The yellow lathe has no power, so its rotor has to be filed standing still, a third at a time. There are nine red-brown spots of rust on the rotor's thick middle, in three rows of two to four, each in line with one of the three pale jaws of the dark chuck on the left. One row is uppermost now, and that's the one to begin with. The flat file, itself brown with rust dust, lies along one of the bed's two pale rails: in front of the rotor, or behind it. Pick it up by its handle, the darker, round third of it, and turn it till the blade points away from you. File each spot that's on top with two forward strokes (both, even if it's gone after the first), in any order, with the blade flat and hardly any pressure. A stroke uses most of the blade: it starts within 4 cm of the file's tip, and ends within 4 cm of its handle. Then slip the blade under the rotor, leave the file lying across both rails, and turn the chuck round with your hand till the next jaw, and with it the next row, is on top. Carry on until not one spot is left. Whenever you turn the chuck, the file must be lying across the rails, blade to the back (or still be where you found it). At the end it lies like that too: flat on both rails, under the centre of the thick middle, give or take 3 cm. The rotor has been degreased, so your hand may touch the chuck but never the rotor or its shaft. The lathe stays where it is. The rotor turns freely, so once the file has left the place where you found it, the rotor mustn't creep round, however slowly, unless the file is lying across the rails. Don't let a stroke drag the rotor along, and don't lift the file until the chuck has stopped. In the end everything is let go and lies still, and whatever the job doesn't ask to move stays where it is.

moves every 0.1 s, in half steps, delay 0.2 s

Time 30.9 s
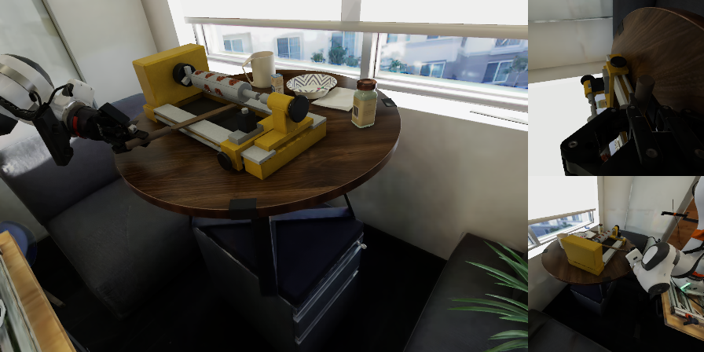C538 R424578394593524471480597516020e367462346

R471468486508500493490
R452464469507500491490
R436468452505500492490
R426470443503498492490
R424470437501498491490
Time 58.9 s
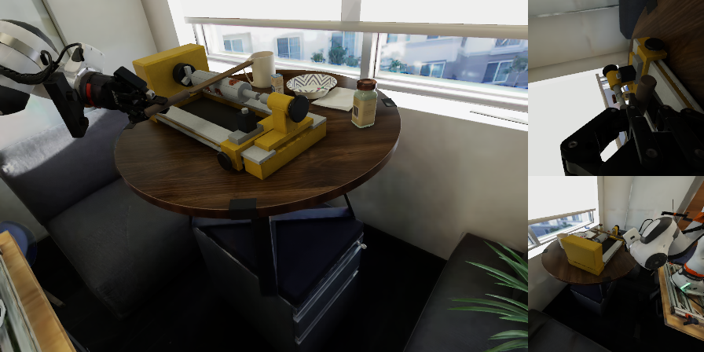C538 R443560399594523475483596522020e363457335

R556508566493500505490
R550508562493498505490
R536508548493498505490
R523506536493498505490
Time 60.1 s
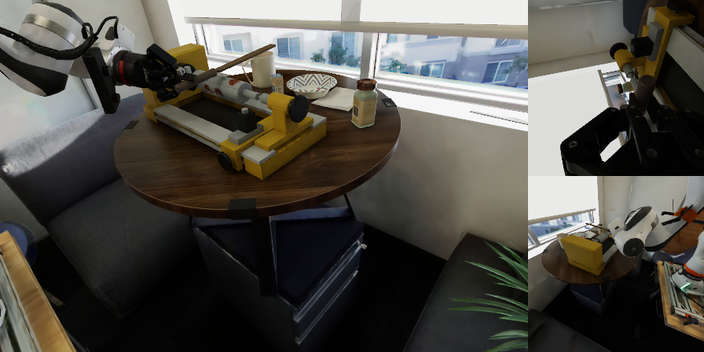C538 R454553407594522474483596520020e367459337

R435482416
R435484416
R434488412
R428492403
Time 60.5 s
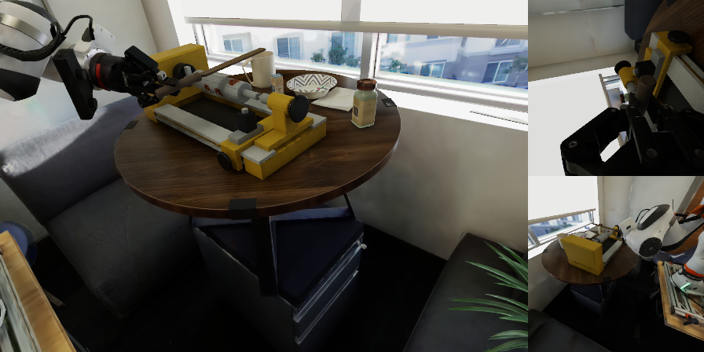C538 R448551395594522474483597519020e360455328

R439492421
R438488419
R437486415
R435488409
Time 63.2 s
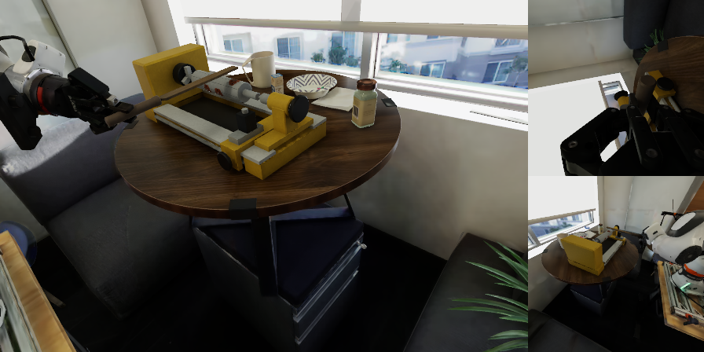C538 R433554373594523475482597519020e347453309

R508536510
R510526515
R526520528
R537516541
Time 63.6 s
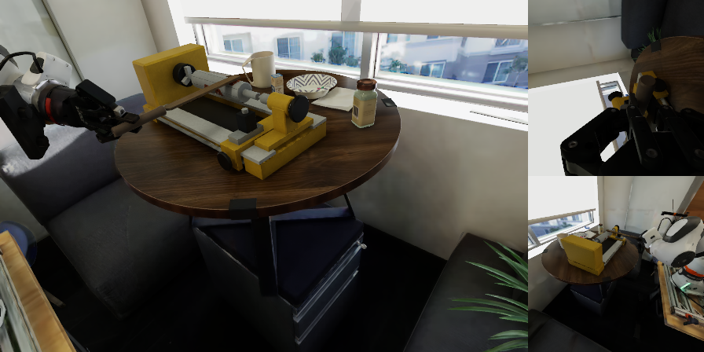C538 R434559374594523475481596519020e350453315

R553516553
R563516562
R567514566
R568514570
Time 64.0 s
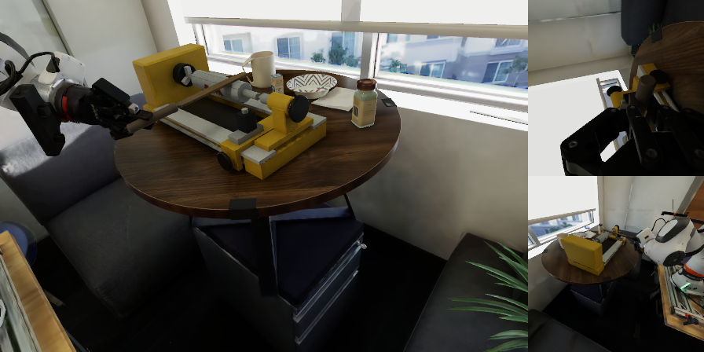C538 R441560380594523476482596519020e356454322

R568512570
R566508571
R564506572493500503490
R564506572493500503490
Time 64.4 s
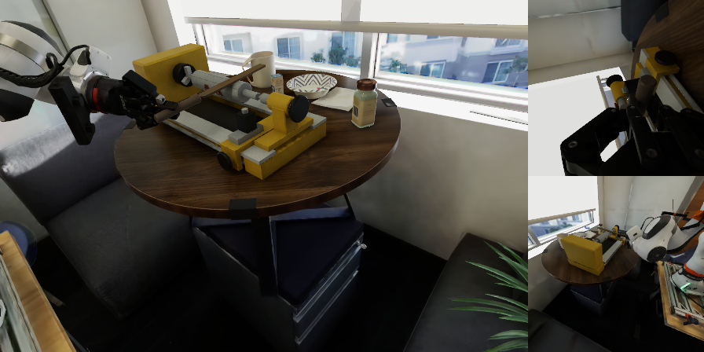C538 R451560390594522475483596521020e363456330

R558506567493500503490
R553506563493500503490
R539506549493500505490
R526504539493500505490
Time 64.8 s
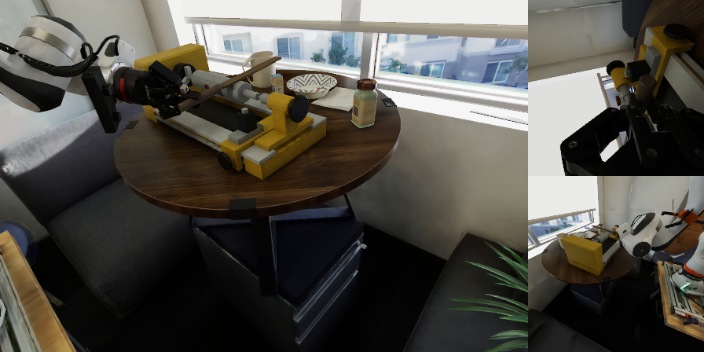C538 R461559399594522475483596521020e369459336

R509484522493498505490
R495464510493498505490
R470454484493498503490
R448448460495498504490
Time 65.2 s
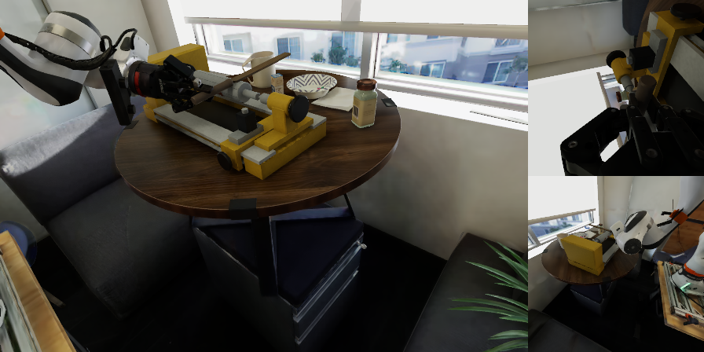C538 R465558403594522474483596521020e371460338

R431452443495498504490
R412460429495498504490
R402470420495498504490
R398478415495498504490
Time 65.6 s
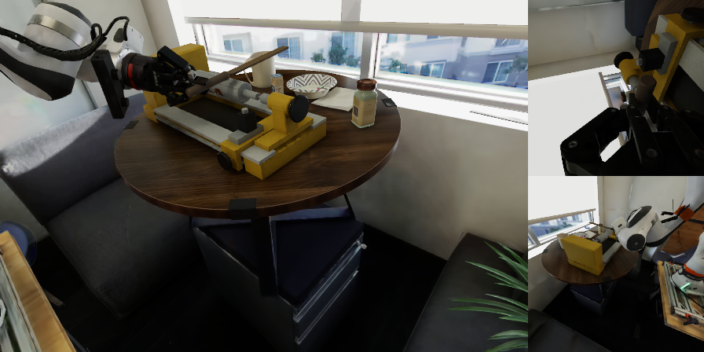C538 R462553399594522474483596520020e367458333

R397482411
R399486411
R401488412
R403492411
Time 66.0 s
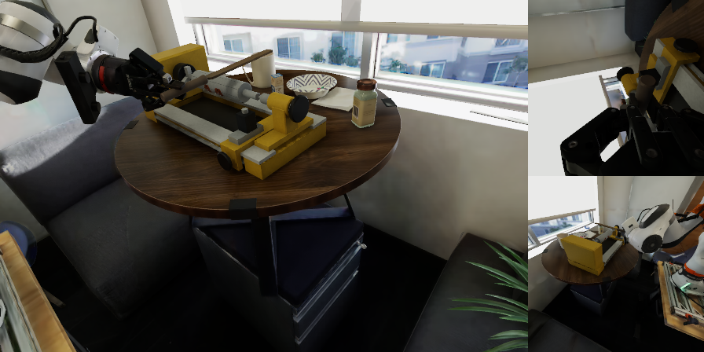C538 R451552390594522474482597519020e359454325

R406498412
R412510418
R418522422
R441530443
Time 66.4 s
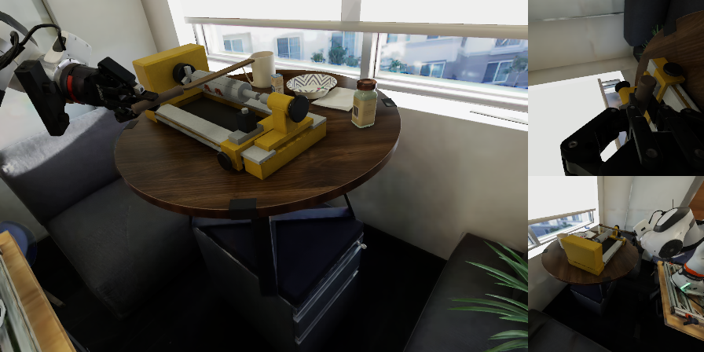C538 R440553380594523474481597518020e352453316

R462532463504500500490
R479526480
R488520492
R496520501
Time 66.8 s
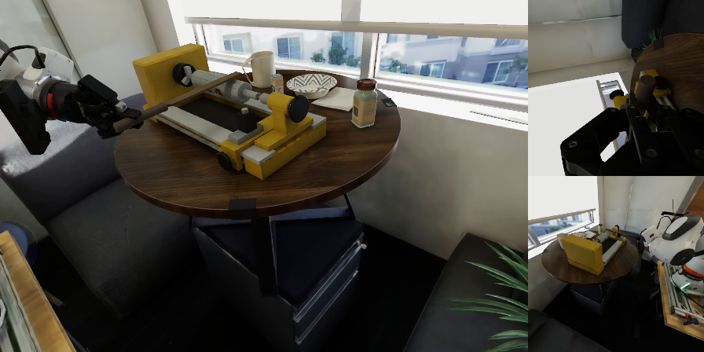C538 R435558374594524475481596519020e349453313

R503520507
R521520526
R537518541
R556516556
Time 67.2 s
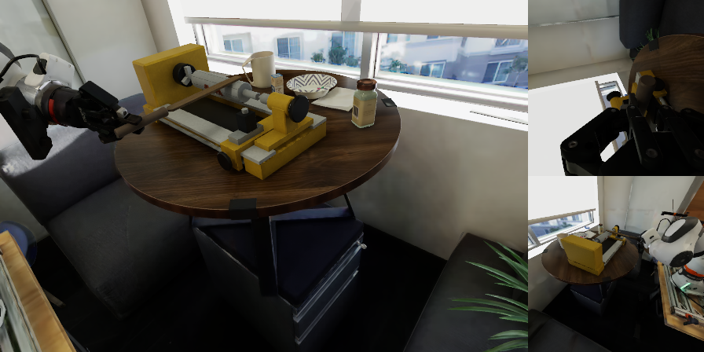C538 R435560375594524476481596520020e351453316

R563516563
R569516568
R569514572
R567512573
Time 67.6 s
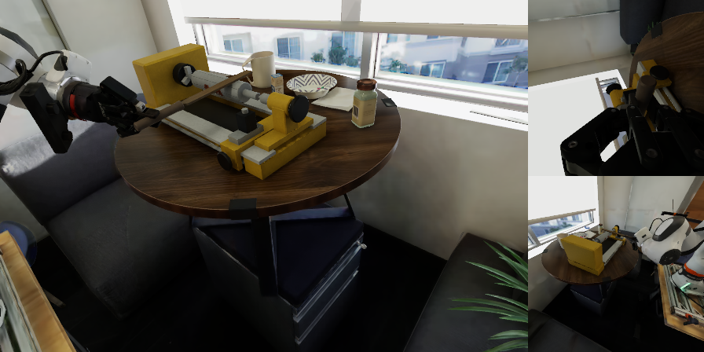C538 R444560383594523476482596521020e357454323

R566510571495500504490
R564508572493500505490
R564508572493500505490
R558508567493500505490
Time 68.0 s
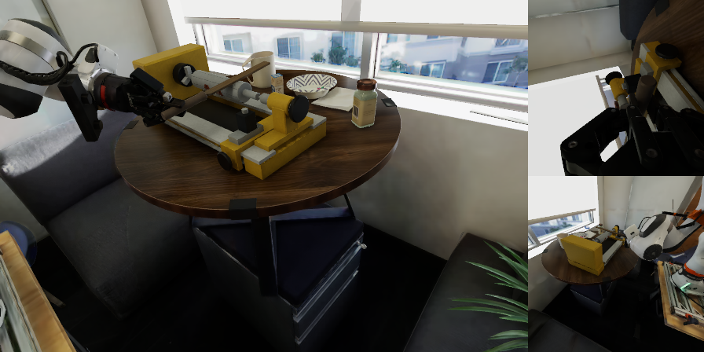C538 R454560392594523476482596523020e365456331

R552508561493500503490
R536508548493500503490
R523506536493498505490
R506484521491498505490
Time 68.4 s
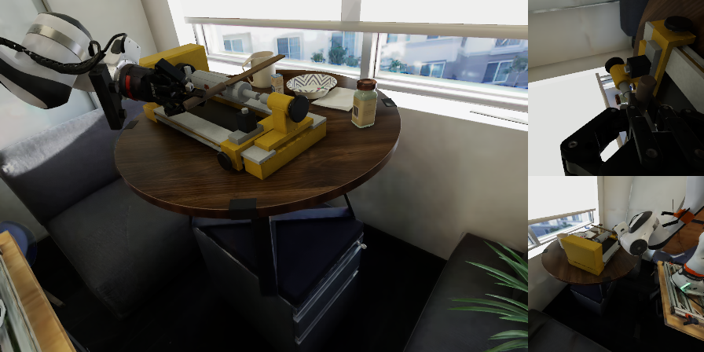C538 R463559401594523475483596523020e370459337

R493462509491498505490
R466452485493498503490
R441448465493498503490
R425452450493500503490
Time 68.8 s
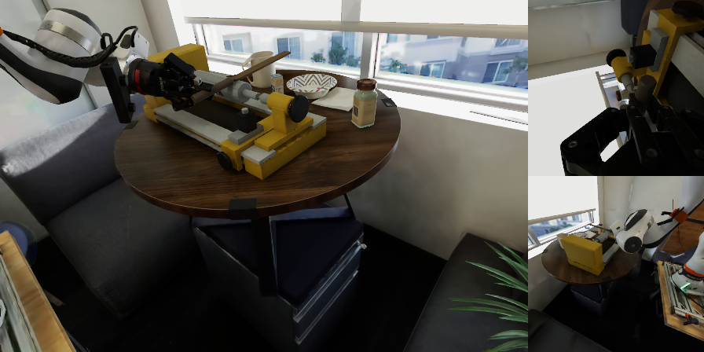C538 R465557403594523475482596521020e370459337

R406462436493500503490
R396468427494498500490
R392474422494498500490
R390478416
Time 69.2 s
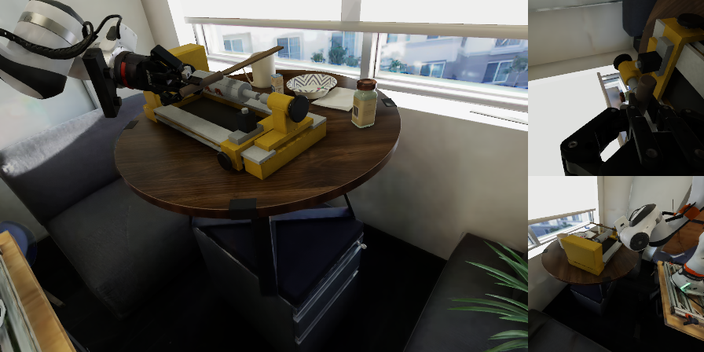C538 R458553399594524475481596521020e365457331

R391480414
R395480412
R395480417
R393482419
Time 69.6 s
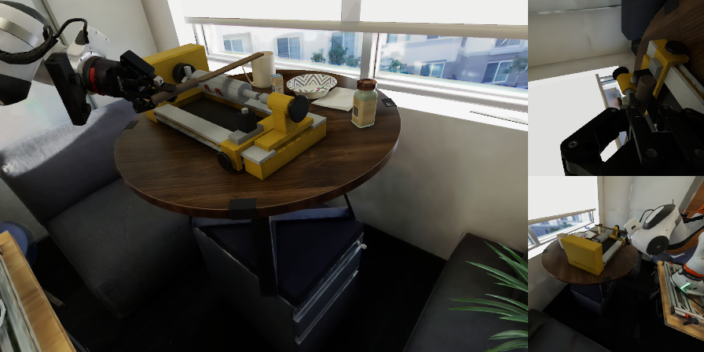C538 R445553390594524476480596519020e357454323

R396482425
R396482425
R397484424
R403484426
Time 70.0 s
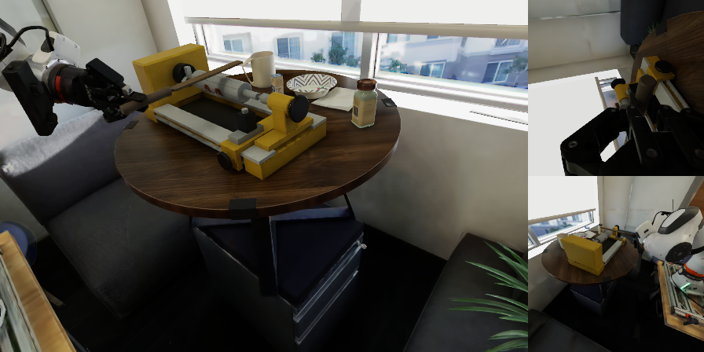C538 R432553382594525475479596518020e350453314

R406498429500502494490
R407510433500502494490
R414520439
R432542453500502496490
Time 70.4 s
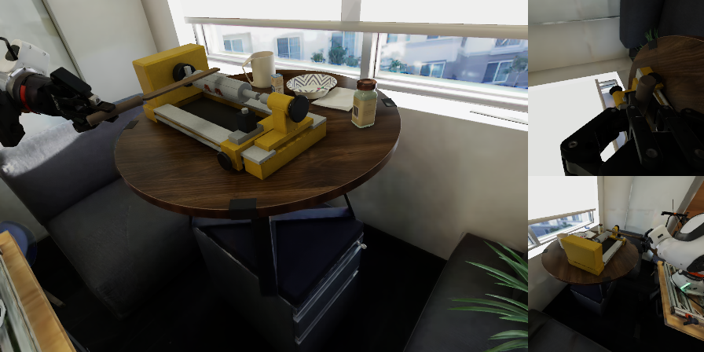C538 R420554375594525475480596518020e345453308

R450558466
R463570476503502497490
R477584492
R487592505
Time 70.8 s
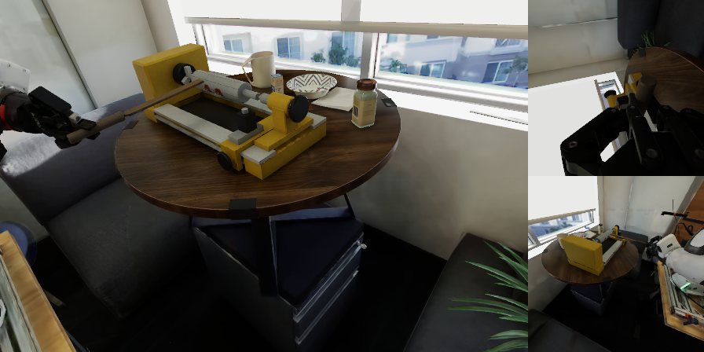C538 R412561371594524477480596520020e345453311

R496584517499502498490
R521562537
R541540551497504497490
R555522558497506497490
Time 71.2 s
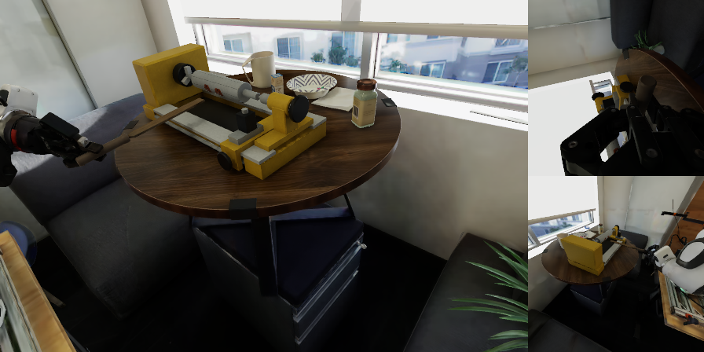C538 R411574373594526478479595522020e351454324

R564510561497506497490
R567502562496506495490
R564498559496504495490
R562496560494502496490
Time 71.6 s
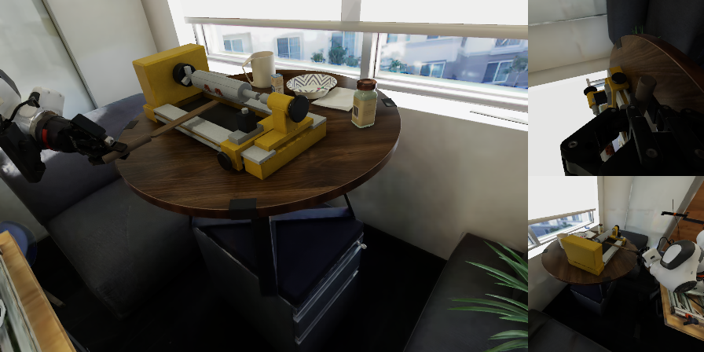C538 R420577383594527477479595523020e359457335

R563496562492502497490
R562496560490502497490
R557496557491502499490
R549498549489502500490
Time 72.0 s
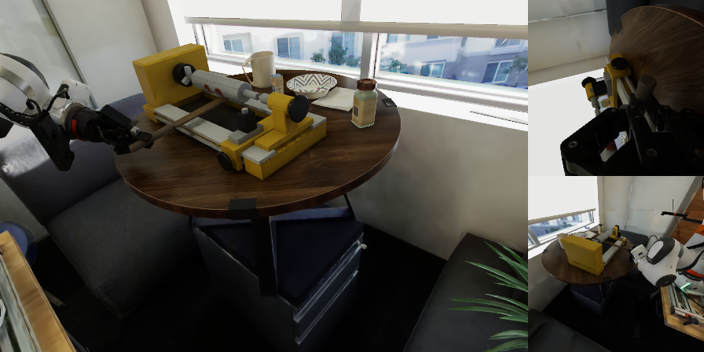C538 R431577392594526477480595525020e365460341

R540498542489500500490
R530498533491500499490
R522498528491500499490
R515498522491500499490
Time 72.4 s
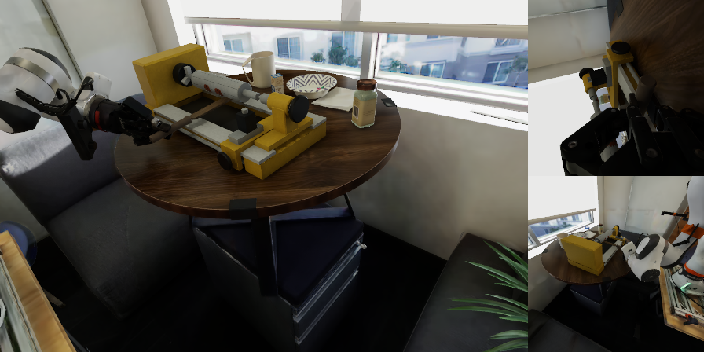C538 R439577400594526476480595524020e369462345

R511498517491500499490
R508500514490500502490
R506500510487498505490
R506502510485498506490
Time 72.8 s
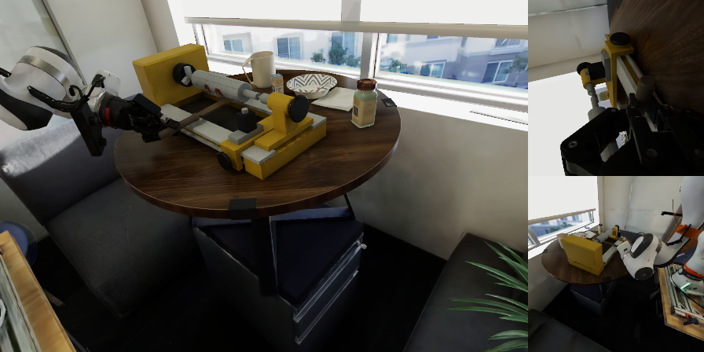C538 R441578403593526476480595524020e371464347

R506504510486498508490
R504506509488498507490
R500504506491498505490
R495502504493498503490
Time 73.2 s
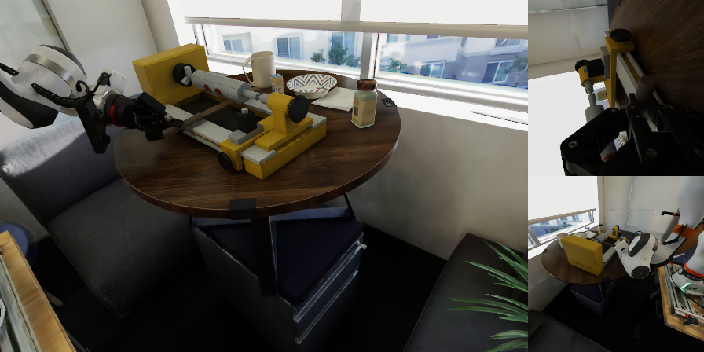C538 R443578404593527475478595520020e372465348

R493502503493498503490
R492500501493498503490
R492500501493498503490
R492498501494498502490
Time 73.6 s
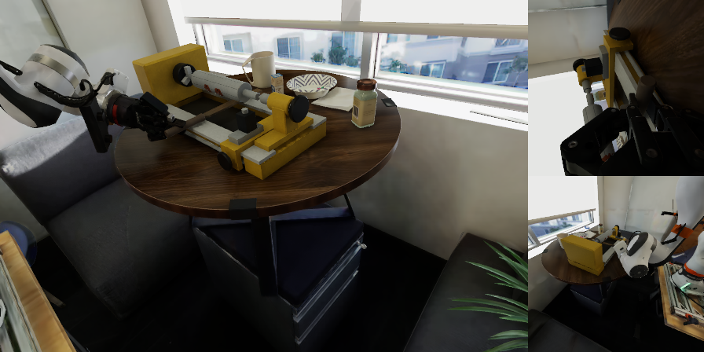C538 R444578404593528475477595519020e373465348

R492498501
R494498500
R494498500
R494498500
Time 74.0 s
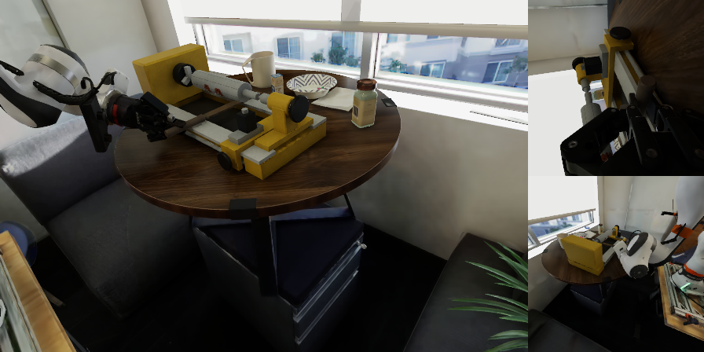C538 R444579405593528475476596516020e373465348

R493498498
R495498498
R497498497
R498498494
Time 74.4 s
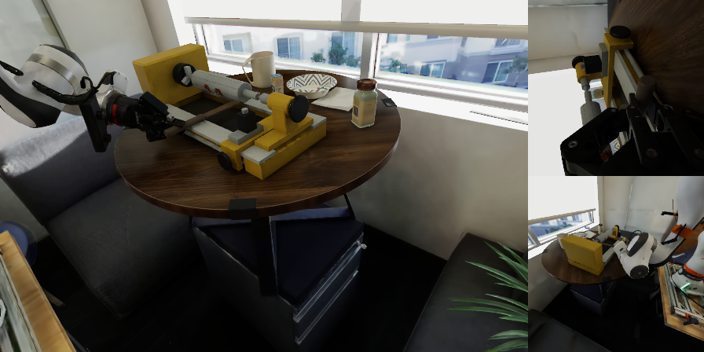C538 R443579405593528475476596516020e373465349

R500498494
R498498494500502500540
R498496494500502500540
R497492497500502500540
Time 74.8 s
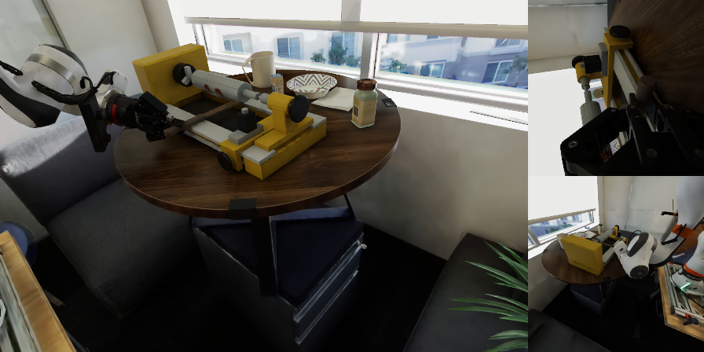C538 R443579405593528475476596516020e372465348

R495490498500500500540
R486484501499496503540
R475480503498490507539
R458466508498482516529
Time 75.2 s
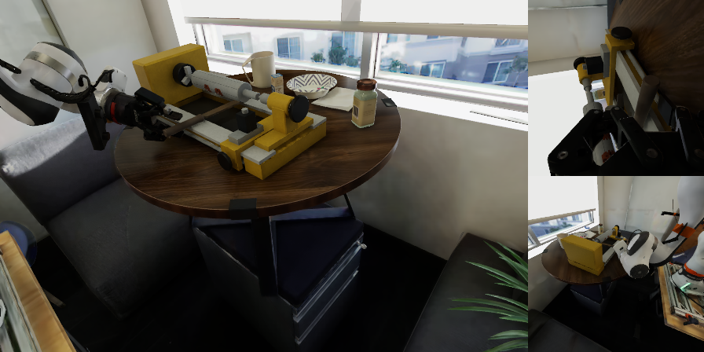C538 R443577405593528475476595518060e371464347

R444454511496474523519
R452446519497466531509
R464442523496460534500
R482446524497458536500
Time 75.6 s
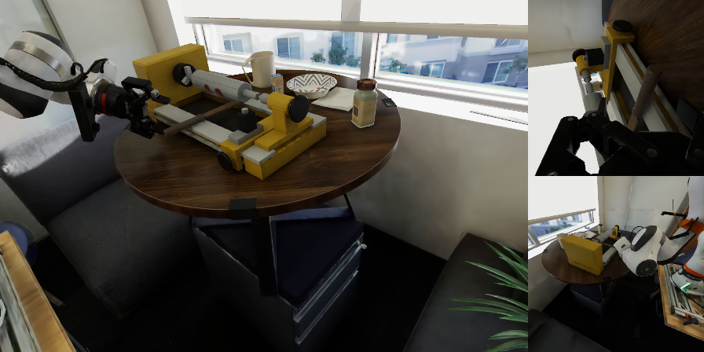C538 R436572409592536483466593514089e366460339

R495454521496458538500
R504464522496458538500
R508468525496458538500
R509472529496458538500
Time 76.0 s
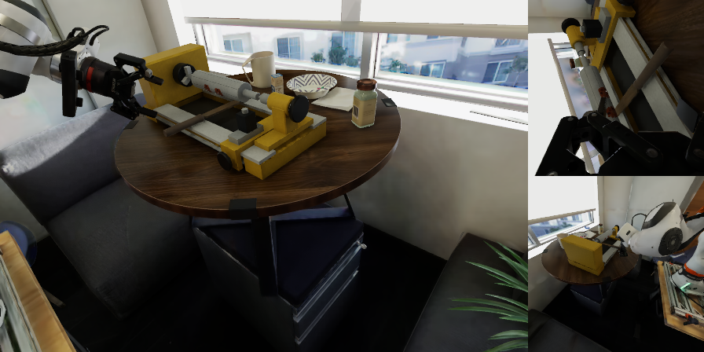C538 R434563416585552501448585505089e358454325

R510474532496458538500
R512476536496458538500
R513476540497458536500
R517474545497458536500
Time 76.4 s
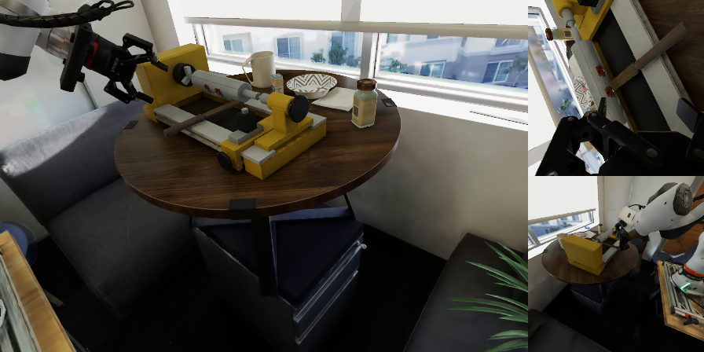C538 R434558422571568517432573492089e356453317

R521474548497458536500
R521474550499458535500
R518476553498456533500
R517480556498456533500
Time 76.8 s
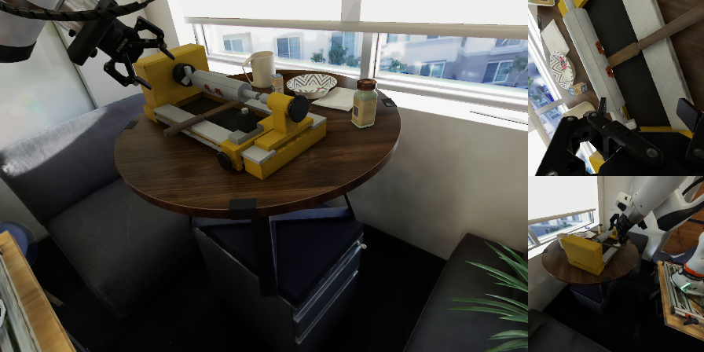C538 R436552428552581528422558477089e357453315

R517484560496454534500
R522486562496454534500
R525488563493454533500
R525486565495454532500
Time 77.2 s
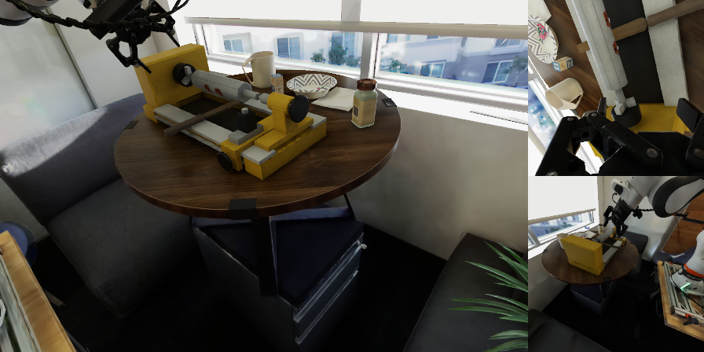C538 R437547434529588538419544461089e361453315

R528488566496456529500
R527494569501454525500
R528502571504454522500
R520530557513466501500
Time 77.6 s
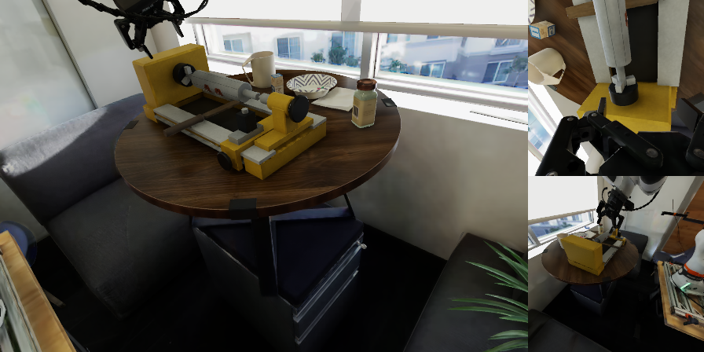C538 R437541442504590543423530443089e365454321

R514556542521478483500
R506580528526490468500
R495592515528496461500
R495598515526500462500
